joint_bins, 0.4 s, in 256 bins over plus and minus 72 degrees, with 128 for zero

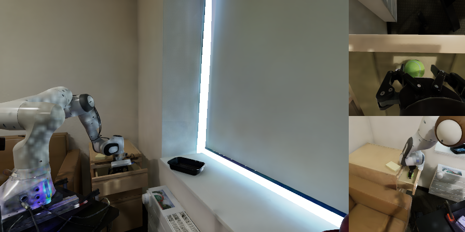R joints 32 74 -17 -85 39 152 -64, 614 149 -152, 0 0 -100, -80 60 0, 89. Camera -364 -818 519, 88 45 -13, 46 -89 2

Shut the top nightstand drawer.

133 106 122 109 127 124 126 254
